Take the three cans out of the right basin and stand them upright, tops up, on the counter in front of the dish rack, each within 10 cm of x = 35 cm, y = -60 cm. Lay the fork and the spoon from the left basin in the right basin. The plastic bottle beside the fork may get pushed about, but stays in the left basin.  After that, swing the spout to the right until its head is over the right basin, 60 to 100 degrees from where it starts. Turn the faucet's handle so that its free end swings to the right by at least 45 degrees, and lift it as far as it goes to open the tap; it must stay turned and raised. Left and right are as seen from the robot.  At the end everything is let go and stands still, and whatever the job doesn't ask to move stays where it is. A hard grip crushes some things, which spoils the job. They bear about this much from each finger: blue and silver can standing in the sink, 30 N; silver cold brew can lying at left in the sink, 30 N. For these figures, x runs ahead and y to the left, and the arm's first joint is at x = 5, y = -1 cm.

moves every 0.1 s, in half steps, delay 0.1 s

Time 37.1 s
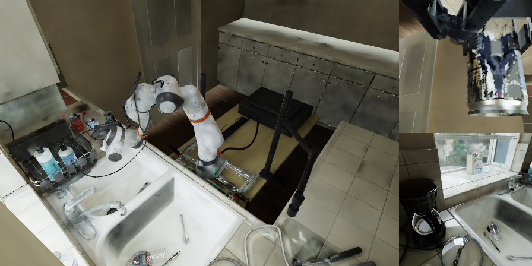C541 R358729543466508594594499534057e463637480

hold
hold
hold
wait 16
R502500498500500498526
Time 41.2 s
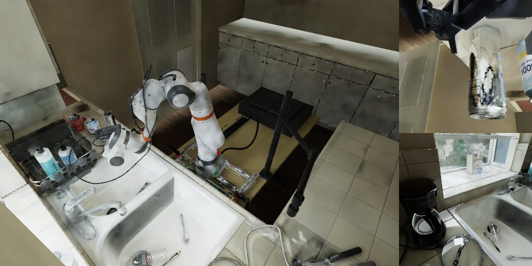C541 R367726523464519591593496537083e475630480

R550520439466490482500
R552522432464490482500
R555526426460492481500
R553528428462494483500
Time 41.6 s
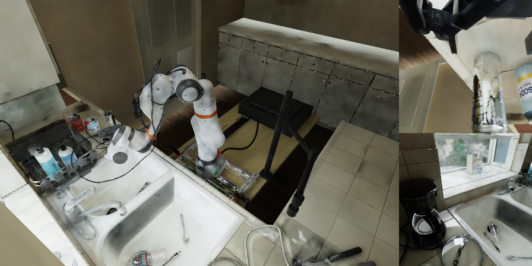C541 R374729514464535586591494541083e484626483

R553534426459500485500
R551540426459506487500
R545540431461508489500
R541544430461512493500
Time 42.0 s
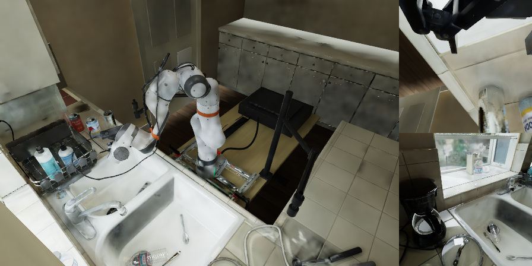C541 R382733503468553579591494540083e491624486

R539550428459516493500
R531544439464514496500
R530546437462518495500
R530550435460522497500
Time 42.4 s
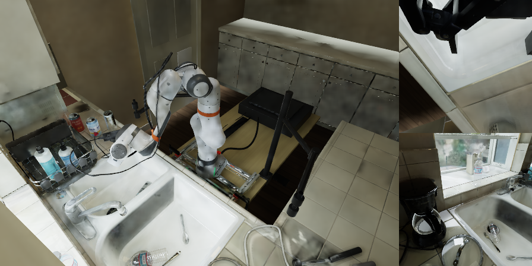C541 R389739494477566571594497534083e492623486

R523542446466520498500
R521546442464524500500
R524552436462528499500
R514544447470522500500
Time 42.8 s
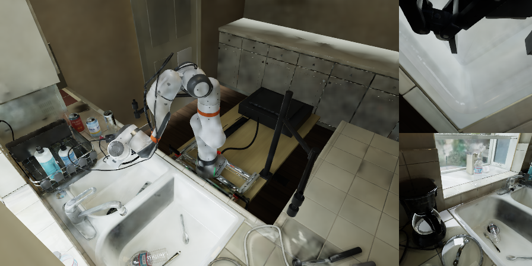C541 R395746486486578561597499523083e492623486

R515550445468526502500
R517558440464532502500
R522568430460538501500
R522572430458542501500
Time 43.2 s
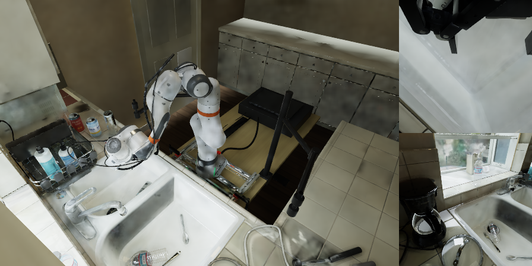C541 R400751478495587549599499511083e492623486

R520574430460544501500
R520574434460546501500
R518574436460546501500
R516574437462548501500
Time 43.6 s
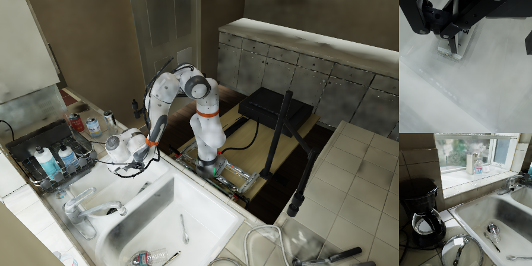C541 R407761467506595530600497491083e489624484

R513570443464546502500
R508564451468542502500
R503556460473536505500
R493540475483524504500
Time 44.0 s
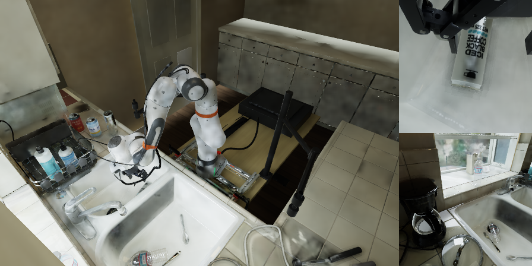C541 R412770458512599511595491472083e487625482

R490532481485520504500
R488528480487518505500
R488528480487516505500
R488528482489514505500
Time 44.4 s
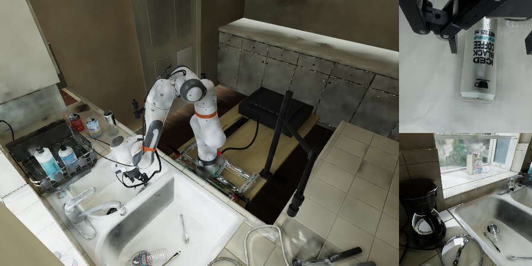C541 R414774455514599503592488463083e485626481

R488528486489512505500
R487526488489512505500
R485524490491512505500
R485524492491512505500
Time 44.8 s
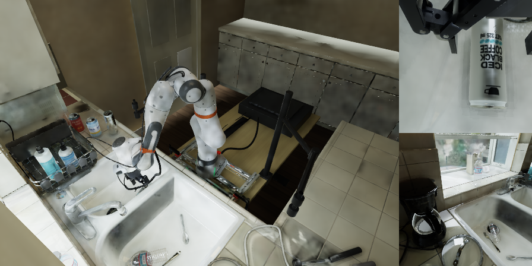C541 R416776452515599498590486460083e484626480

R482520496493510507500
R480518500495508507500
R477514505497506506500
R477512507499504506500
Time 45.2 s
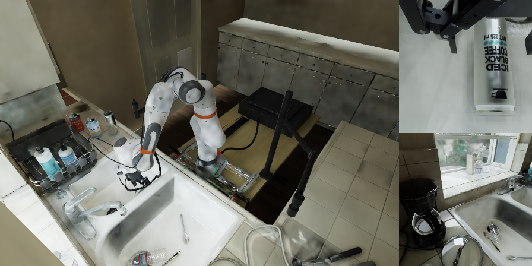C541 R417777450514599494589484457083e483627480

R477510507499504506500
R475510507499504506500
R479510506
R485508504
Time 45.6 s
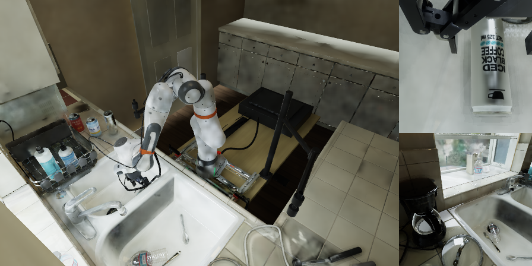C541 R415778451513599494589486456083e483627479

R492504501
R494500497
R497498496
R497496496
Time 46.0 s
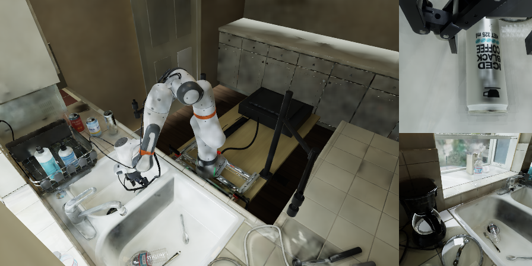C541 R415779451512599494588487455083e482627479

R498498498
hold
hold
hold
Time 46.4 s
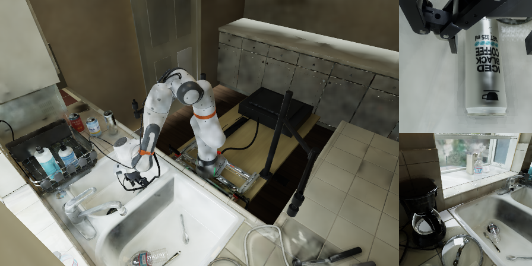C541 R414779451511599493588487455083e481627479

R504530497
R509558491500496498500
R507568491
R507578493
R503580494
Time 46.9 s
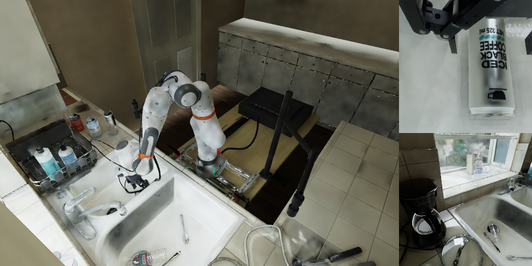C541 R415783450512599493589486456083e479629477

R500564498
R498548500
R496528500
R494514499
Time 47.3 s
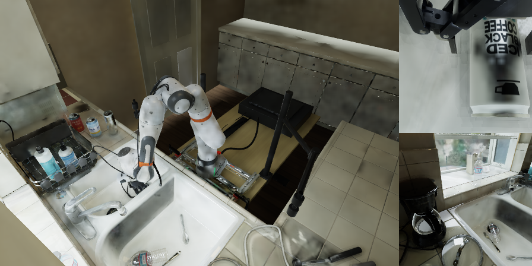C541 R417794449513599494589486456083e471634472

R494504499
R494500499
R496500500
hold
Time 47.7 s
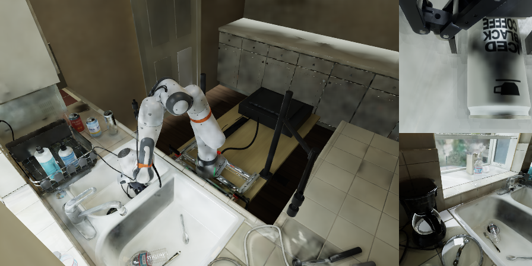C541 R416795449513599494589486457083e469635471

R498502500500500502475
R500502500500500502475
R502502500500500502477
R504502502500500500487
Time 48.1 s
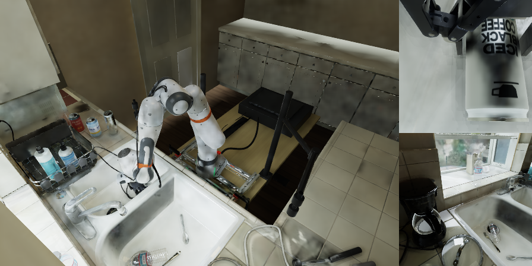C541 R416795449512599494589486457070e469635471

R504500502
R504500502
R504500502
R504500502
R504500502
R504500502
R504500502
R504500502
R503484504
R502468504
R495428507
R491390509
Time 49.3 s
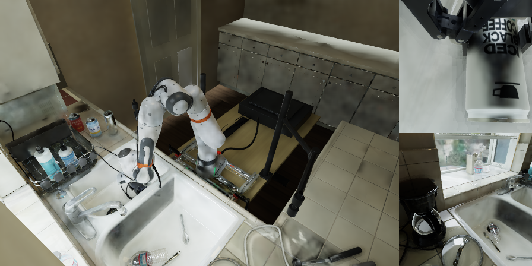C541 R415795449512599493589487457057e469635471

R489352511
R489330509
R497364506
R504408502
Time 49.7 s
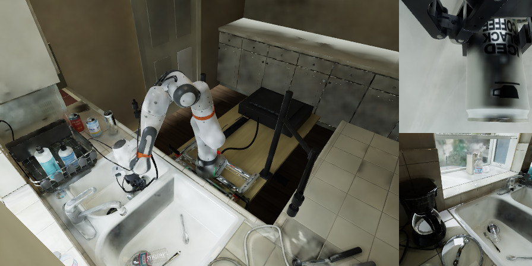C541 R412779450512599493589486458057e479629478

R512452503
R514482504
R511492505506500499500
R508492503506500499500
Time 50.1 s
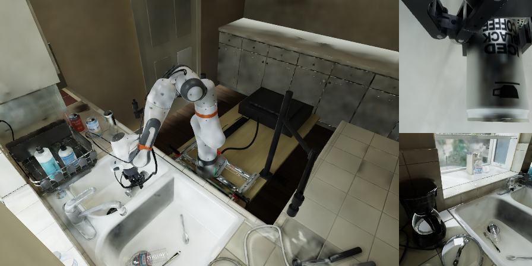C541 R412772450512599491589486457057e486625482

R506490501
R502488500
R500488500
R498490502
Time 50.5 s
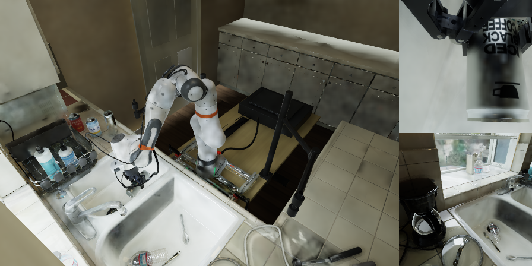C541 R413772451512599494589486457057e486625482

R498494502
hold
hold
hold
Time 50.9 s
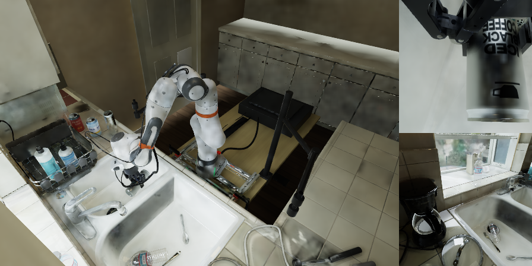C541 R413770451512599494589487457057e487625483

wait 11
R488460515508494503500
R476418529516490504500
R459398554528484505500
R443388570535480508500
R436394583539478511500
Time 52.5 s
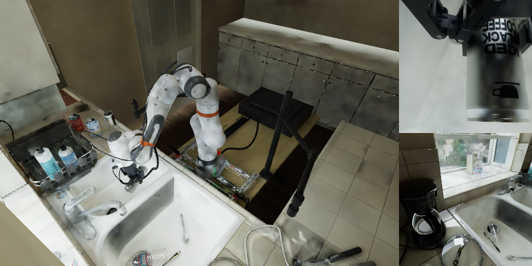C541 R410763455511599504593492463057e490624485

R433408587543476511500
R433416587543476511500
R433422585545476511500
R436424581545476509500
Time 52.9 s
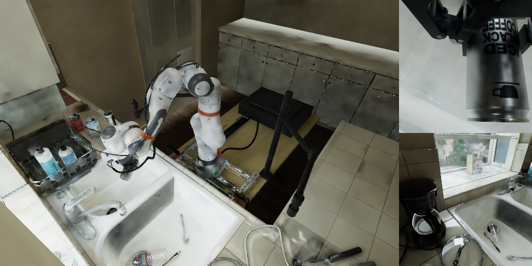C541 R401750468503596527597504477057e494623487

R436426579545474509500
R439428575545474509500
R439432571545474511500
R444436568545474511500
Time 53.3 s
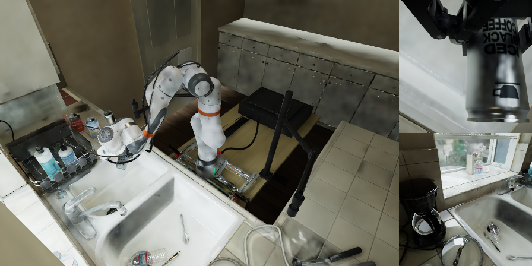C541 R392740481492587548599512494057e494623487

R444440564545474511500
R448446560545474509500
R449450556545474509500
R451456553545474509500
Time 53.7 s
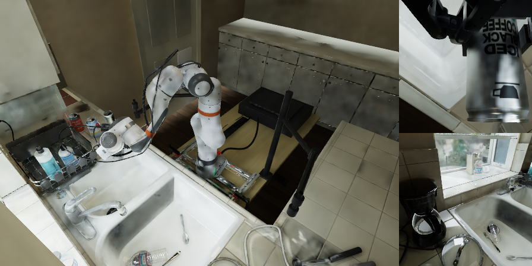C541 R384731491479573565598517513057e494623487

R454462549545472509500
R460470548545472509500
R464476546545472509500
R468480545545474509500
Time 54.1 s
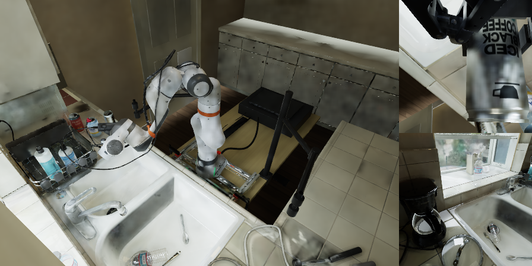C541 R376724499464554576593517532057e493623487

R469484543545474509500
R468488545545474509500
R466494546543472509500
R462506552543472509500
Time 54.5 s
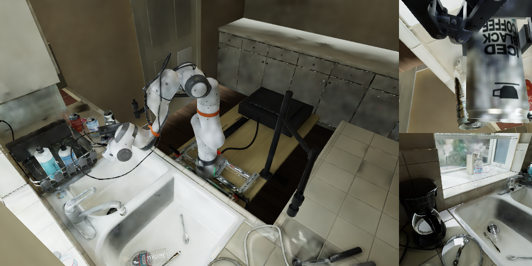C541 R370720505450533580586511549057e490624486

R459516556543474507500
R470520545532482506500
R473530537522488505500
R477534527514492504500
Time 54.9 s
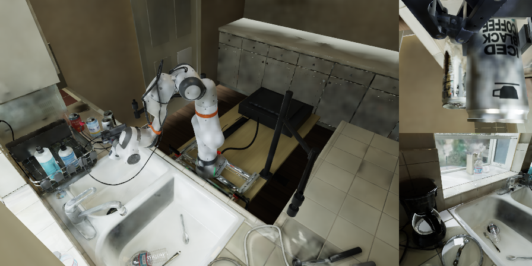C541 R365721512439516578579504561057e486625485

R479532526510494503500
R481532526510496503500
R481526524508498503500
R482522520506498503500
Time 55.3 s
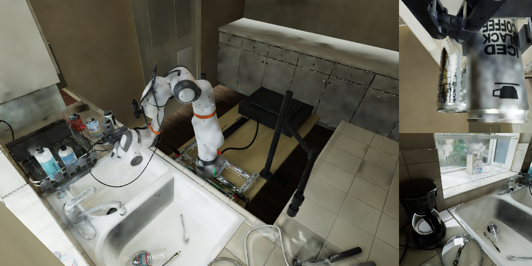C541 R363726516436510576576500565057e480627483

R482520518
R482518516504498502500
R482516516506498503500
R482516518506500503500
